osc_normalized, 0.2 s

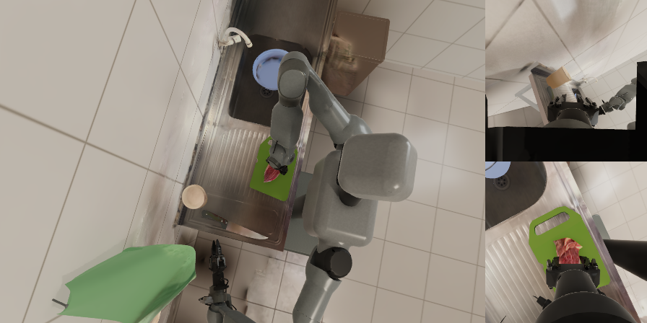R 221 -128 148, -1 0 -100, -90 44 1, 68. L 407 283 271, 34 -93 -14, -45 -29 84, 35. Camera 315 160 1578, 5 -19 -98, -97 -25 0

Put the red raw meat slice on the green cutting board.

[0.008, -0.003, -0.006, 0.000, 0.000, 0.000, -0.82, 0.000, 0.000, 0.000, 0.000, 0.000, 0.000, 0.20]
